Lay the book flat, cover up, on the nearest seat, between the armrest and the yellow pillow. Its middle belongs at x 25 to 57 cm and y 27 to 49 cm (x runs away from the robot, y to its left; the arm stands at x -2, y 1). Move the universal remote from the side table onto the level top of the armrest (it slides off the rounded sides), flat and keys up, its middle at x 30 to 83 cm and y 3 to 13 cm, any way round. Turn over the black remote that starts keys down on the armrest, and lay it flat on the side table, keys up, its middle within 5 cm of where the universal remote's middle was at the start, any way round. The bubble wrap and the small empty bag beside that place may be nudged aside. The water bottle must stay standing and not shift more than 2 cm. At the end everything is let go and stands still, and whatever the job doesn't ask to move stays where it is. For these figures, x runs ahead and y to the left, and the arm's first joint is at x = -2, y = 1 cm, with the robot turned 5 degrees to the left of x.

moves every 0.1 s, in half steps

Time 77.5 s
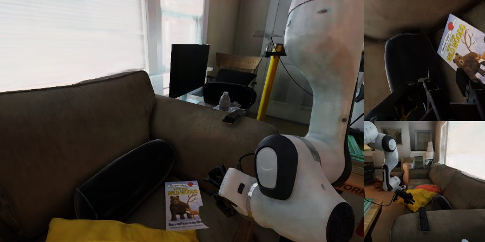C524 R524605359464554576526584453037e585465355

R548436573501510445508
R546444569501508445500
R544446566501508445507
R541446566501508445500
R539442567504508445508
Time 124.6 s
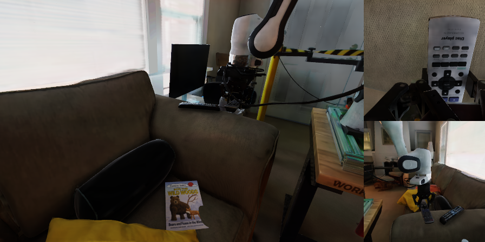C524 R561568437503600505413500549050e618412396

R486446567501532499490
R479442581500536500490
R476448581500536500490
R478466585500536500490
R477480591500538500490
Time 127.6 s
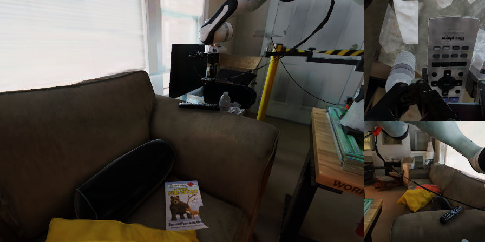C524 R552563528511599500528497596050e598452430

R468614513494506505490
R469614507495504507490
R470614506497502508490
R473622503498502510490
R473610503498502510490
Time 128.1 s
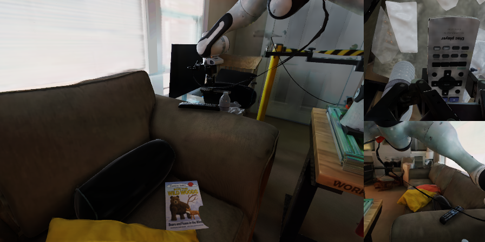C524 R551578529513599499530497595050e596463434

R476616500498502510490
R476620500498502510490
R476628500498500510490
R477610502498500510490
R476614497497502511490
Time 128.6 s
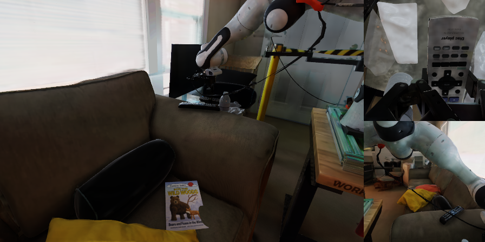C524 R551593528513599499529497596050e596473436

R475610493497502511490
R475606490497502511490
R476602492497502511490
R479594492497502511490
R479584495497502511490
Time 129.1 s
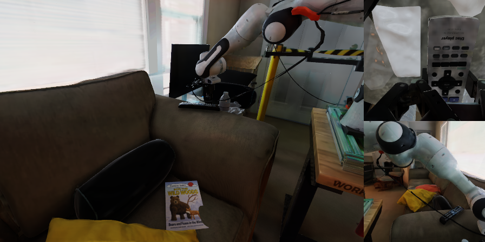C524 R550605527513599499529497596050e596482438

R480576493497504511490
R482562495497504511490
R482558495497504511490
R483558494497502511490
R483560494497502511490
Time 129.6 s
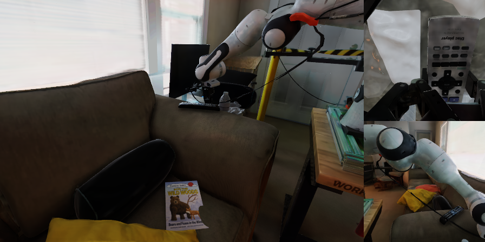C524 R549609527513599499529497596050e597487439

R485562492497502511490
R488564492497504511490
R488558492497504511490
R488552492497504511490
R486546494497502511490
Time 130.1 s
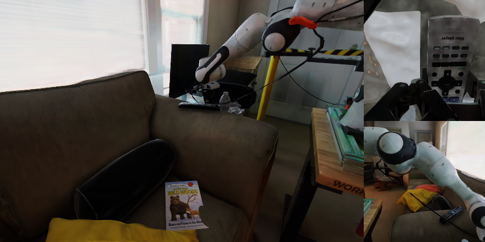C524 R549612528513599500529496596050e598490439

R485542492495502510490
R486542491495502510490
R488542490495504510514
R493538490495502510514
R496528496498502507514
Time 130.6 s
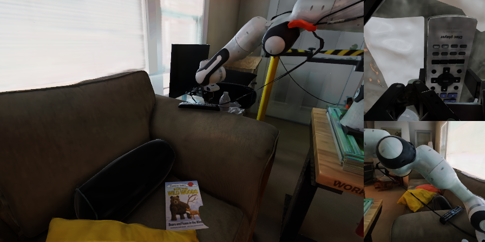C524 R548616526510599498531499595060e599493440

R497514500498500504507
R497502500
R496496498
R497496497
R502498496
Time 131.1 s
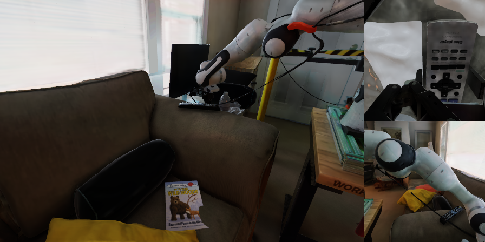C524 R547617527508600498531500595064e600495440

R504500496
R504500496
R504500496
R504500496
R504500496
R504500496
R504498496
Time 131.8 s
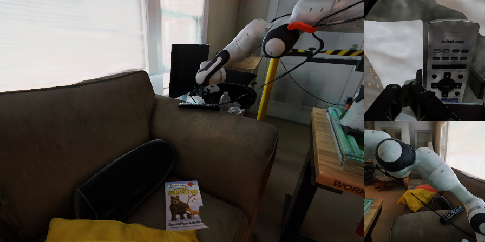C524 R547617527508600497531500595064e600495440

R504498499
hold
hold
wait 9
R501486499
R500472497
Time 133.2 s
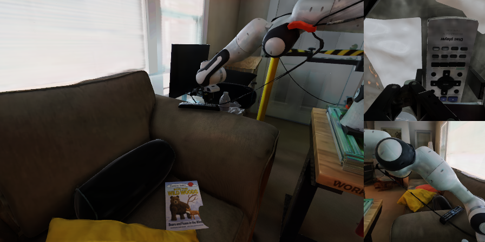C524 R548616527508600497531500595064e599493440

R499442499
R497416497
R499390493501500499512
R502374490500500497512
R506382486499500499522
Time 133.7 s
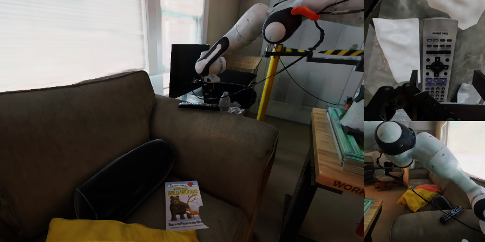C524 R547600528508600498531500595076e597481439

R508394485499500499513
R509434486500500497512
R512468489
R512492492
R510504496
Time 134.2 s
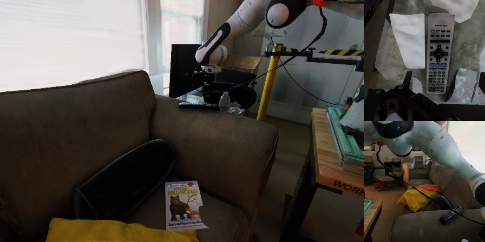C524 R547589526507600496531502595088e596470436

R507506502
R503502506
R500500508
R497498508
R498500507
